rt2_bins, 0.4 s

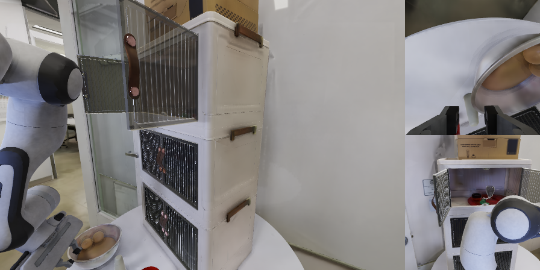R 320 259 106, 41 -47 -78, 86 49 16, 27. Camera 82 -322 629, 90 40 -20, 41 -91 1

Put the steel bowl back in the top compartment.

0 133 123 119 129 126 128 157
